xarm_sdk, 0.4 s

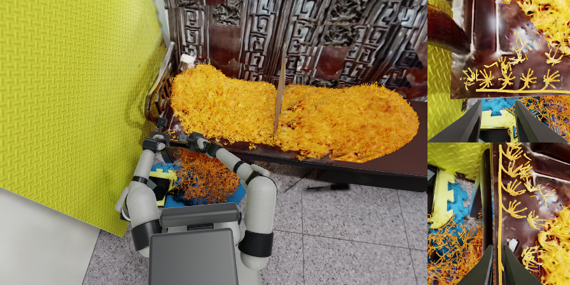R 540 84 27, 42 61 -67, 90 -26 34, 11. L 561 204 68, 63 -9 -77, -26 -96 -10, 33. Camera -135 -32 1227, 48 -2 -88, -7 -100 -2
right.set_servo_cartesian([539.7, 84.1, 27.3, 153.0, -41.4, 92.8])
right.set_gripper_position(102)
left.set_servo_cartesian([561.2, 203.8, 68.1, -172.4, -38.7, -20.0])
left.set_gripper_position(312)

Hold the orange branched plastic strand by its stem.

right.set_servo_cartesian([546.6, 89.9, 17.4, 152.5, -41.6, 93.1])
right.set_gripper_position(118)
left.set_servo_cartesian([561.2, 203.8, 68.1, -172.4, -38.6, -20.0])
left.set_gripper_position(315)
